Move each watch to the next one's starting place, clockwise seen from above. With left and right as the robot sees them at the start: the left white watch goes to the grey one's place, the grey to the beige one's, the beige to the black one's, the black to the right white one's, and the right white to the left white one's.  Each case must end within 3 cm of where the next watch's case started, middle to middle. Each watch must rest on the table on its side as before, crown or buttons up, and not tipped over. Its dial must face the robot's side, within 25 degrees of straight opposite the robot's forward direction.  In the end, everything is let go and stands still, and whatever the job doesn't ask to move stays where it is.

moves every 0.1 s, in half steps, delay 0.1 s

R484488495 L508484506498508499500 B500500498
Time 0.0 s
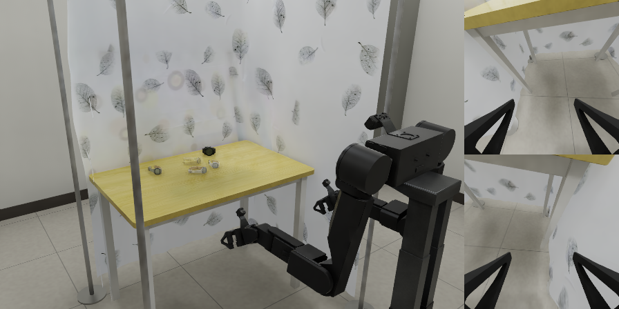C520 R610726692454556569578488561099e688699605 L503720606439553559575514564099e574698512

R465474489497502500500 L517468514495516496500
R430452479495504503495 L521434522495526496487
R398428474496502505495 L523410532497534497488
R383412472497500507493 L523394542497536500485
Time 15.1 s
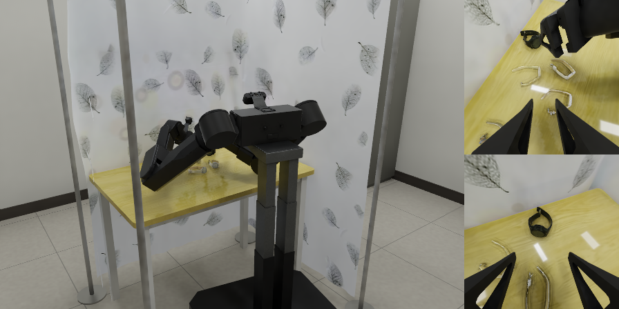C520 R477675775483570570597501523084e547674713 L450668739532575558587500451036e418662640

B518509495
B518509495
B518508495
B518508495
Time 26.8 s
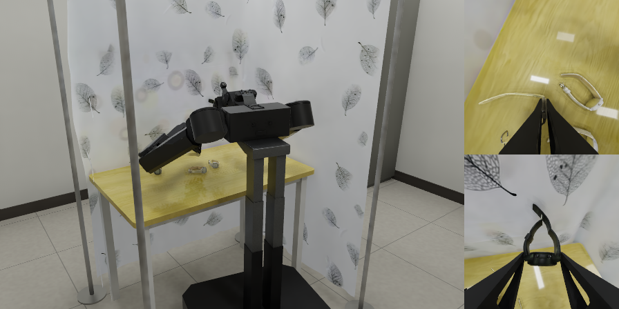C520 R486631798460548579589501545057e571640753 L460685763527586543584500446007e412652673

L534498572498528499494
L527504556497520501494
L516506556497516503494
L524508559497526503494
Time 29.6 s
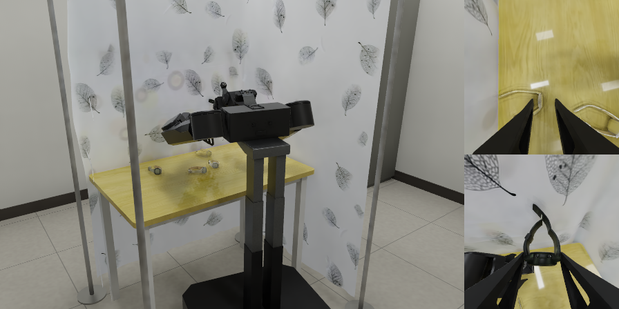C520 R487631798460548579589501545057e572640753 L474682789542586527555499416035e433632704

L495494502
L495494502
L495494502
L497494501
L499496502
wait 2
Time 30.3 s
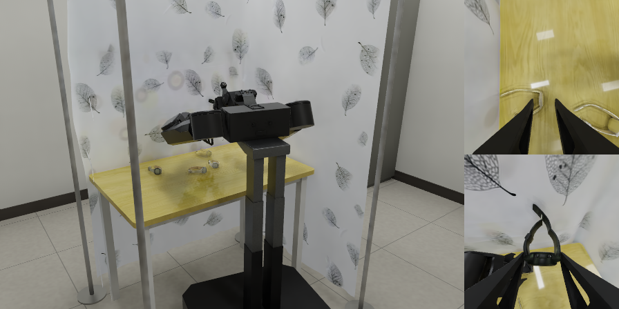C520 R487631798460548579589501545057e572640753 L474682789542586528555500417035e432632704

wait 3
L484500481499504504500
L465500463496508509500
L448502447496510509500
L444510441496510511500
L450512437496510511500
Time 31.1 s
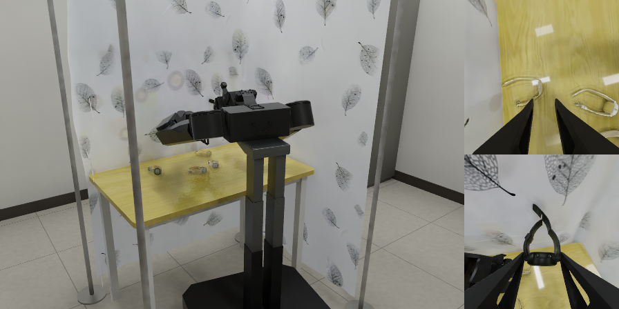C520 R487631798461548579590501545057e572640753 L466679783538589525551502414035e426632700

L474518451495508507500
L475524449493510508500
L467524442492512510500
L453524434491512512500
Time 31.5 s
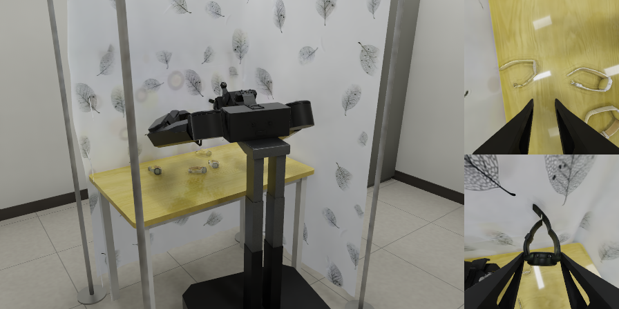C520 R487631798461548579590501545057e572640753 L458678775534592522546504411035e419631694

L459524447493508508500
L464524449493508508500
L465524441492512510500
L458524432491512512500e462480459
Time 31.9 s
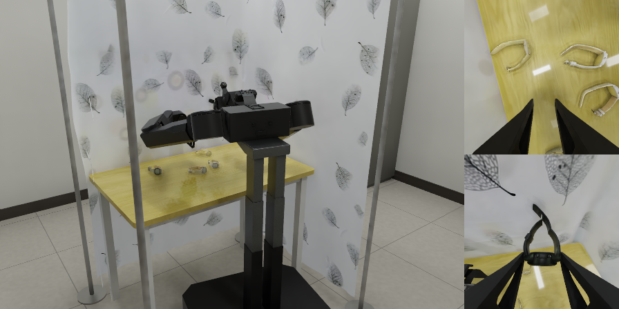C520 R487631798461548579590501545057e572640753 L449678766529594517540505409035e412630687

L461524446493506508500e469476468
L458516449493508512500
L459498451496512511500
L456500444496514511500
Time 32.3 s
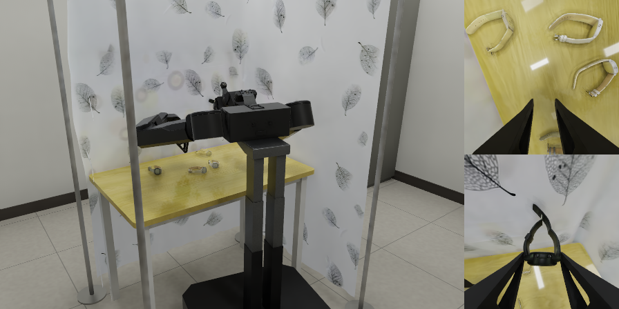C520 R487631798461548579590501545057e572640753 L441681756524596512535503406035e406627681

L458506455496506509500
L460506454496506511500e477472471
L461506448495512513500e478466470
L447504438494514515500
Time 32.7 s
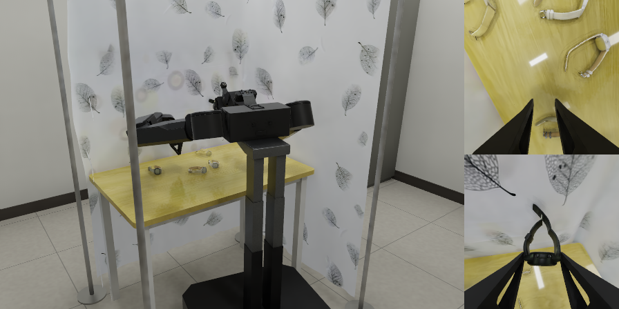C520 R487631798461548579589501545057e572640753 L433681747519598509529503404035e402623675

L456508454496506511500
L459510456494506510500
L459508447493512512500
L449506443495510513500
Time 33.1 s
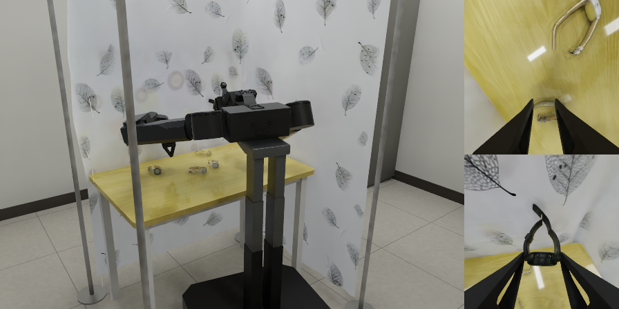C520 R487631798460548579589501545057e572640753 L425681738513599505522502403035e398619668

L454506454496506511500e483474467
L467510463496506509500e489478478
L472510467496510511500
L477514467494508509500
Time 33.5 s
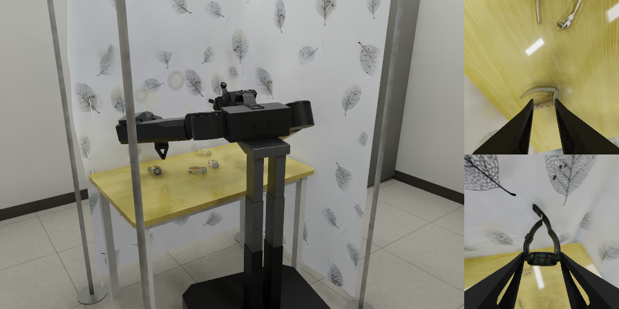C520 R487631798460548579589501545057e572640753 L417681730506600503518502402035e395616663

L478514470495504507500
L487514478496504505500
L493518484
L497526486
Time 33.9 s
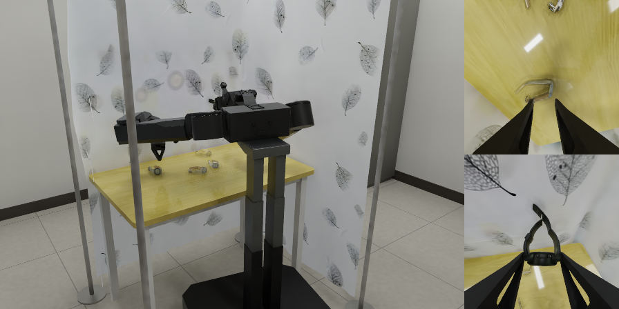C520 R487631798460548579589501545057e572640753 L413681727502600501515501401035e394616660

L500530485
L498532484e499502497
L497528486e499498497
L492524482
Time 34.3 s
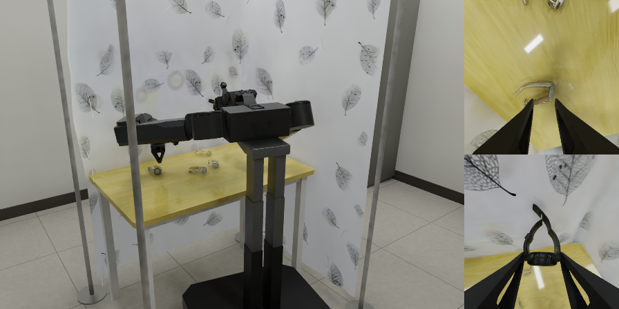C520 R487631798460548579589501545057e572640753 L413685726503600501514501401035e394617660

L495512491
L499512491
L499510491
L499510491
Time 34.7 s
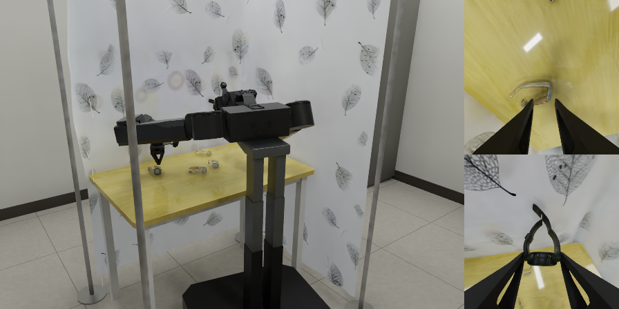C520 R487631798460548579589501545057e572640753 L412686725502600501514501401035e394617660

L499510491
L499510491
L499510491
L501510492
L500506494
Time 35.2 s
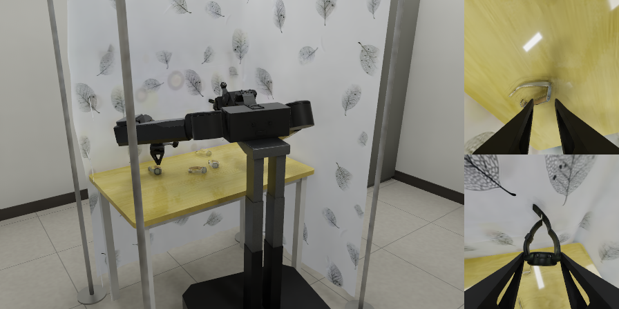C520 R487631798460548579589501545057e572640753 L412686725502600501514500401035e394617659

hold
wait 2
L500506496500506500500
L497512492500514500500
L499512491501516498500
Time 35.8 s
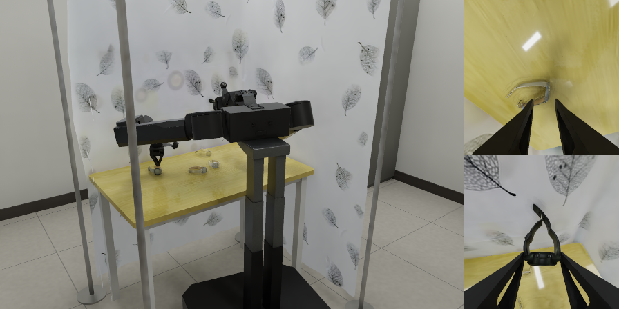C520 R487631798460548579589501545057e572640753 L411688723501600500510499401035e394618659

L501508496501514496500
L506514502501508496500e501504503
L509522506e501498507
L504524501
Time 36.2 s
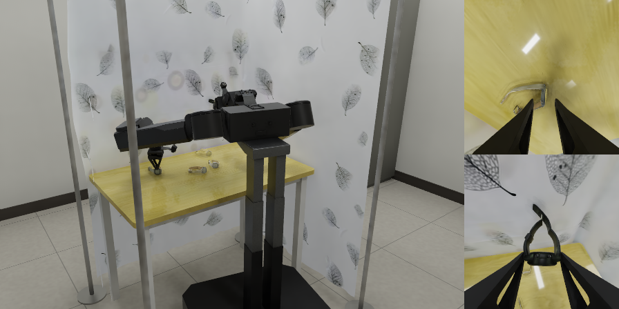C520 R487631798460548579589501545057e572640753 L411692721503600499504499400035e394622657

L504518510
L508520507
L512520507e503490514
L509508510503502499465e502474516
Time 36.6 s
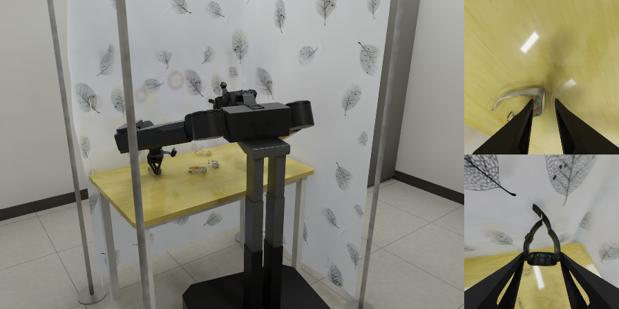C520 R487631798460548579589501545057e572640753 L410697721503600499504499400035e394623658

L500496504500504504465
L502486512501502503479
L501490507500502500495
L502486512503500499495e502470512
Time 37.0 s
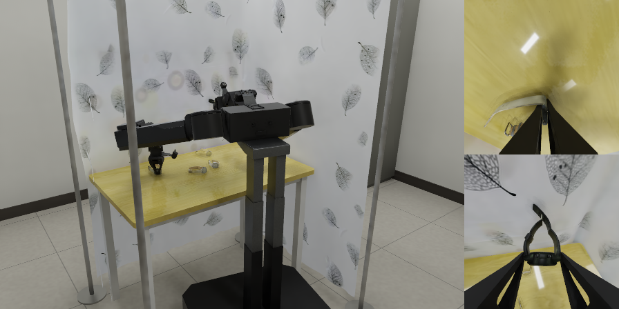C520 R487631798460548579589501545057e572640753 L411699721503600499503499400007e395621659

L499482513504500501495e501462513
L496460505
L502444501
L494430504
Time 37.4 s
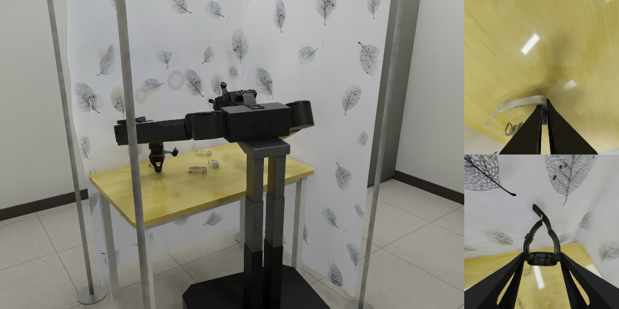C520 R487631798460548579589501545057e572640753 L412695722503600499503499400007e395615660

L493426506
L496454505e501454503
L497480503e503472503
L494496498
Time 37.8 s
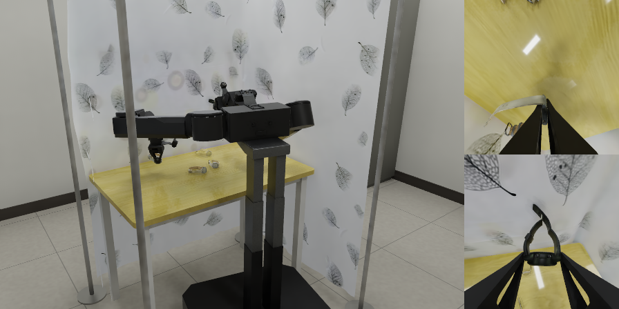C520 R487631798460548579589501545057e572640753 L412685722503600500503500400007e394608660

L498496499
L497496501
L497496501
L497494501
L497494501
L499496502
hold
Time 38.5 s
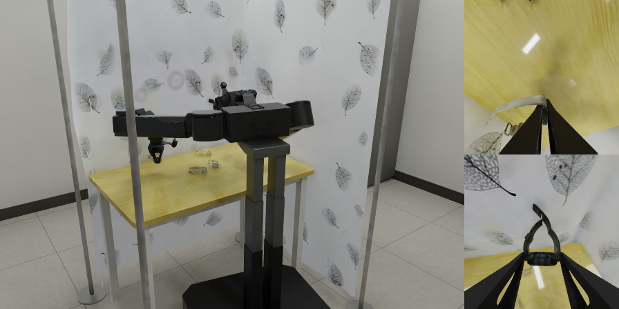C520 R487631798460548579589501545057e572640753 L412684722503600500502500400007e394607660

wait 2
L518498514500494500495
L536498529500488500494
L550500542498488499495
L566502550498488499494
